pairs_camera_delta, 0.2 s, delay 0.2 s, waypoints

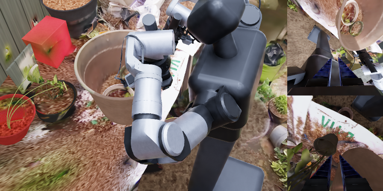R 89 -193 1529, -15 46 87, 13 89 -44, 27. L 66 -53 1100, 13 31 94, -37 -87 34, 23. Camera 1269, -1 -60 -80

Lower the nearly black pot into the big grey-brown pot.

R: position x=+0 y=+5 z=+8 rotation rx=-0.1 ry=+0.0 rz=-0.5 grip=+1 | L: position x=+1 y=+0 z=+0 rotation rx=+0.0 ry=-0.1 rz=+0.0 grip=+1
